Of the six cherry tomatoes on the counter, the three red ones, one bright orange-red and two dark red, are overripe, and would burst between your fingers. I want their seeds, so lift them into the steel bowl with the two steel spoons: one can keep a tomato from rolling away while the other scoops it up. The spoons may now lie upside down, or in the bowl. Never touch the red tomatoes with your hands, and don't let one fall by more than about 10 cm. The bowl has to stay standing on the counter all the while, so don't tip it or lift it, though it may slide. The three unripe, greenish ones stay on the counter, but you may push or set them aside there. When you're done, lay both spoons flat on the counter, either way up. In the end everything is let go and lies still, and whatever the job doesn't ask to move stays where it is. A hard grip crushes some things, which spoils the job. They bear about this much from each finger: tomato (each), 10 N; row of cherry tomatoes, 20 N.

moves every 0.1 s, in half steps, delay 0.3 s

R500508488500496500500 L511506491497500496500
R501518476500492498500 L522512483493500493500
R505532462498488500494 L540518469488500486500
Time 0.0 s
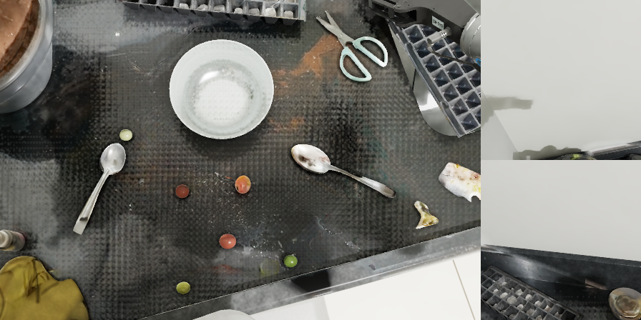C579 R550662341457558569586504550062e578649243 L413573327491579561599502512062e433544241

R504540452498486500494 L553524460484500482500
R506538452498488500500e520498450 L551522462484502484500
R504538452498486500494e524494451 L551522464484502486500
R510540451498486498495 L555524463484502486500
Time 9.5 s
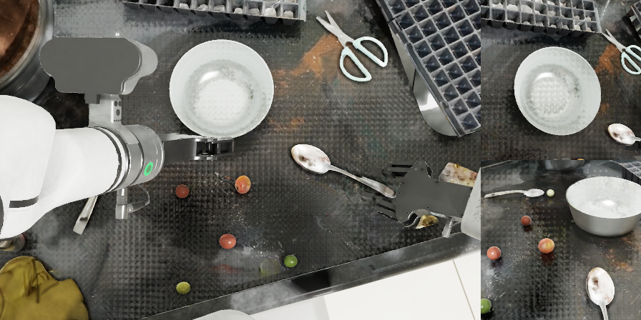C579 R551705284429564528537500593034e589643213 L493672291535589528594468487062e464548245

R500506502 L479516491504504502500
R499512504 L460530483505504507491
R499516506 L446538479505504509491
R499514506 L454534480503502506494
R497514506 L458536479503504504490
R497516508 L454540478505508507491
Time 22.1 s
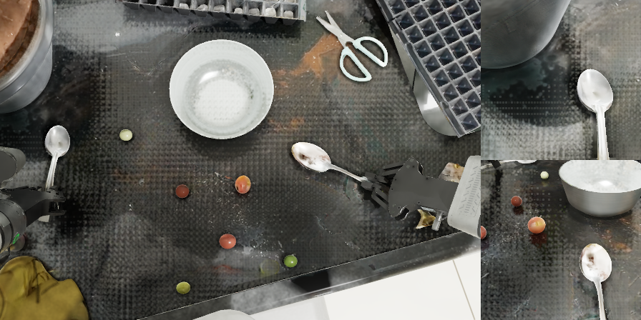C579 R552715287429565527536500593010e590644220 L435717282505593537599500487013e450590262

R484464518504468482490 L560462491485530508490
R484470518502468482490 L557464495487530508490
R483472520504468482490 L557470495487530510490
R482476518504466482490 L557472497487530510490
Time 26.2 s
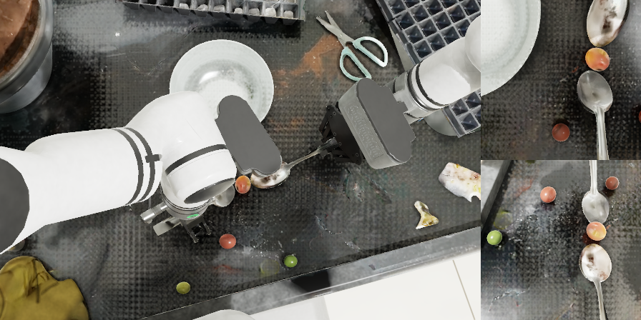C579 R534707297459590486452492587010e589635260 L485706272490599495555501416013e461583261

R485500494 L510498503
R487500494 L510498503
R494504497497498510490 L506492503
R500510500494500519490 L502488500
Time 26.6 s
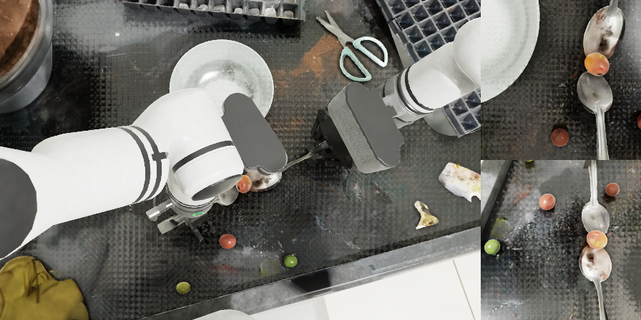C579 R531707296459590486452492587010e588636260 L487706273490599495555501416013e462584261

R508512503491504523490 L498482500
R512510502489502525490 L494478499
R510500503492502519490 L490474499
R507492505495502511490 L488474498
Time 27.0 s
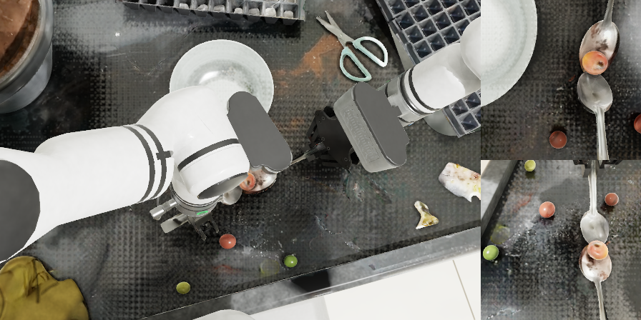C579 R530708296451586483452489587010e588637260 L488705273490599495554501416013e462583261

R506490503497500508490 L490478499
R506492503497500506490 L492482499
R504494502 L496490499
R504494501498500504490 L498490502
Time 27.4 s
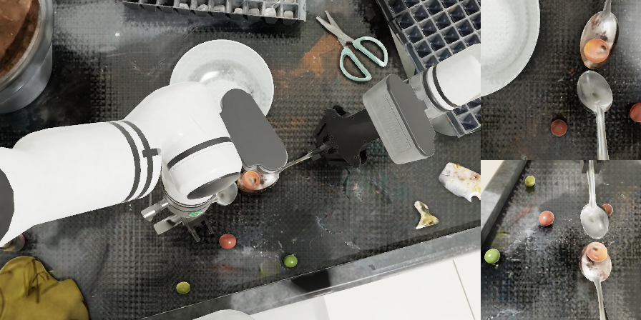C579 R531708296441578480454488588010e588636261 L486700272490599495554501416013e460579261

R504492501497500506490 L496490499
R504492502 L494488499
R504492502499500504490 L494488499
R502494502499500506490 L496488499
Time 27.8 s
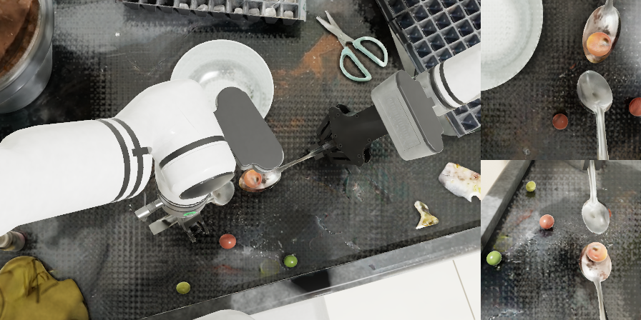C579 R532707296438575478454488588010e587635263 L485698272490599495554501416013e459576260

R502496500 L500494500
hold
hold
hold
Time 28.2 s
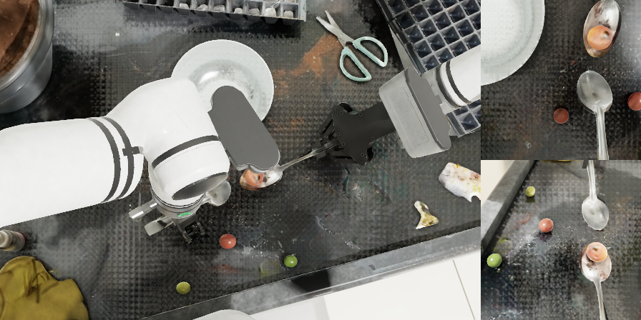C579 R532707296436574478455487588010e587634264 L484696271490599495554501416013e458574260

hold
hold
hold
hold
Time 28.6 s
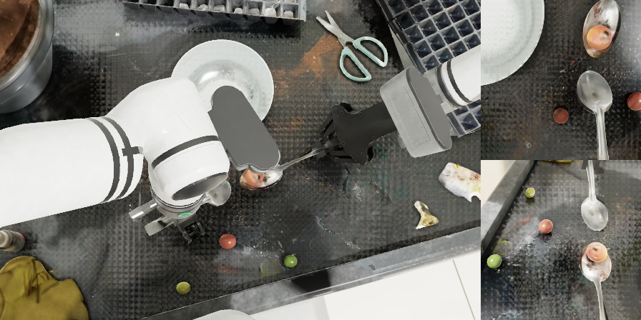C579 R532706296436573478455487588010e588634263 L484696271490599495554501416013e458574260

R502488502500506498490 L497500494
R501474504500510498490 L496500487
R499456510500520498490 L491500477
R496444516500530498490 L488500468
R490458531502532496490 L487502462
R486478545502532496490 L487502460
R479490556504534497490 L487502460
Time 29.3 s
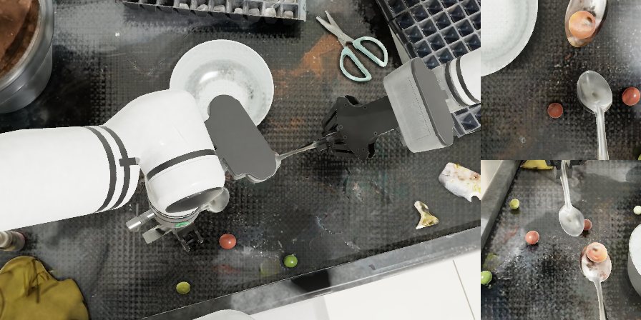C579 R532699298435574485466489593010e591635259 L483696268490599495555501417013e457573260

R475498557502534496490 L485500460
R471502551501528492490 L487500460
R472504543502522488490 L487502460
R472506527501512478490 L488502464
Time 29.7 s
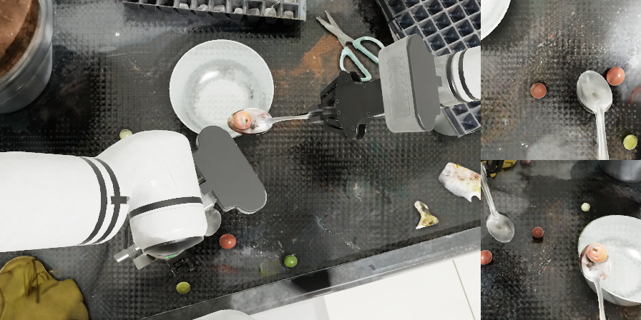C579 R528694309436577504494489599010e591637255 L480697258490599495555501417013e458569258

R478510513498504469490 L488500466
R479496507498498467490 L493500479
R481486506498496467490 L496500487
R483480508498496467490 L499500496
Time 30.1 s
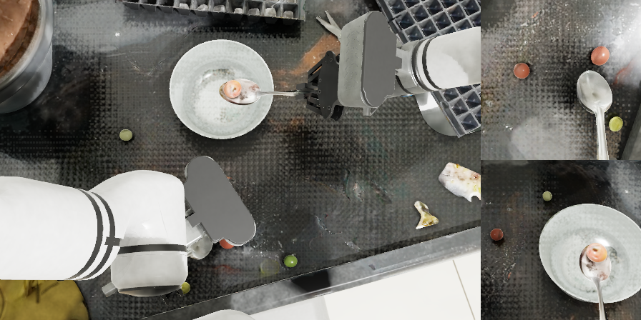C579 R524696315450586510504491600010e587637260 L477697251490599495555501417013e460566257

R485480508498496469490
R489482507499496478490
R491486505498498484490
R493490505498500484490
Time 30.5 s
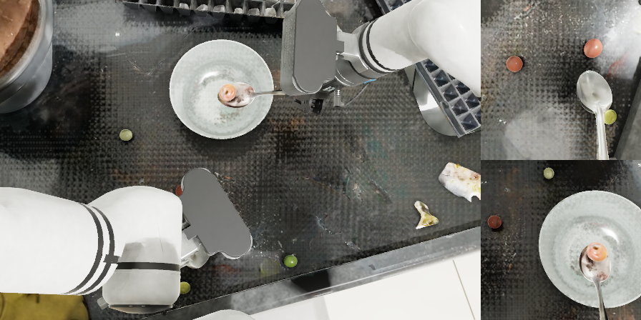C579 R522694315468595507502494600010e580633270 L477697250490599495555501416013e462565256

R489490505500500484490
R488490502498498484490
R492496501499498492490
R492496501499498494490
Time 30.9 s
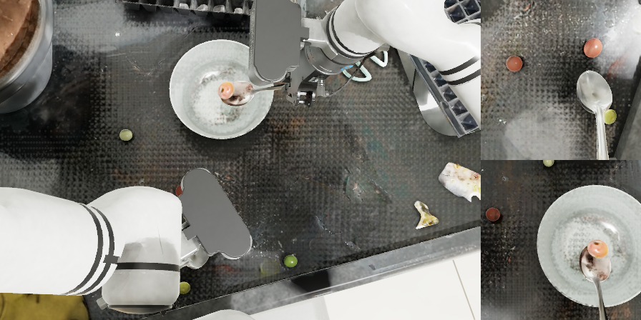C579 R520692316481598505501495600010e573628278 L477697250490599495554501416013e462565256

R494496501499500490490
R492496501499500492490
R494498499
hold
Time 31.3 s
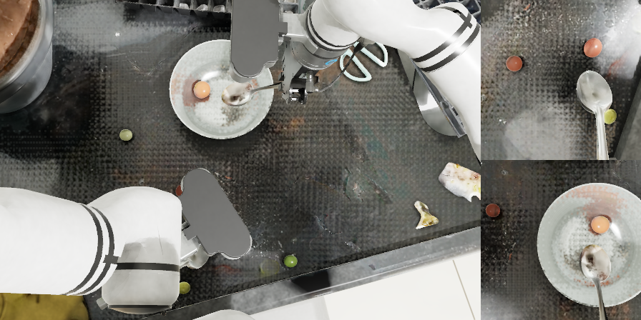C579 R519690316488599504500496600010e568625281 L477697249490599495554501416013e462565256

hold
hold
R502488496499496504490 L502508500
R507476493499490506490 L504516501
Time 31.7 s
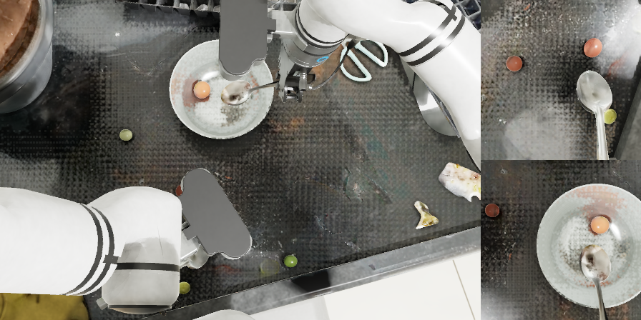C579 R518690316491600503500497600010e566624282 L477697249490599495554501416013e462565256

R519464474501484510490 L504520501
R526460455500478516490 L504520501
R524476467499486510490 L502514500
R525496463499488508490 L502506498
R523504444498480514490
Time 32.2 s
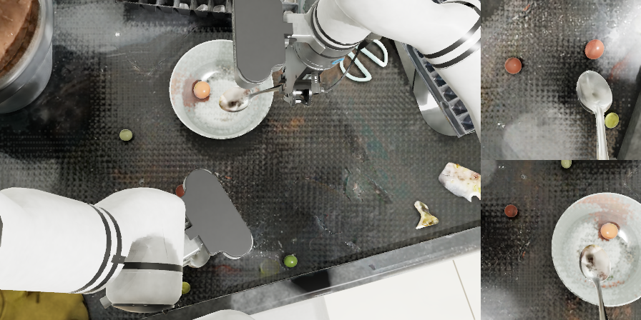C579 R520684312484599502490497599010e571624281 L477700250490599495554502416013e463567257

R527510443498482512490
R527520447499484510490e556516453
R523528442498482514490e558518443
R525530445498484512490
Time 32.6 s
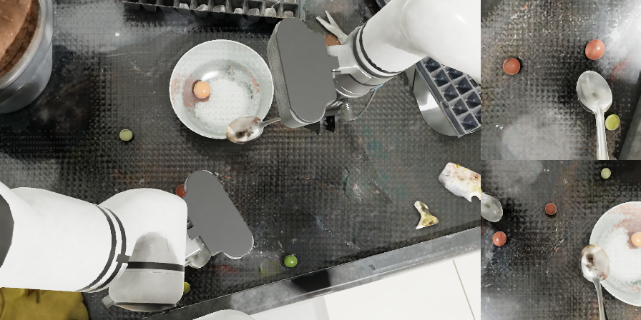C579 R524683303475597498478496597010e581628275 L477701250490599495555501416013e464568257

R523532442498484512490
R517534444498484514490
R517532448497486512490
R510520465497492508490
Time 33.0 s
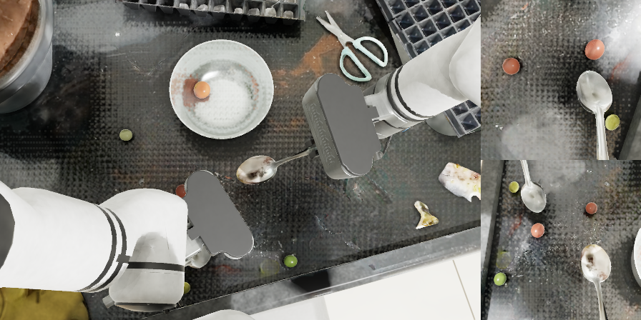C579 R529688291468595494465494593010e590632264 L477701250490599495554501416013e464568257

R505520474497494506490
R503522478499494506490
R503520480499496506490
R504516484499496504490
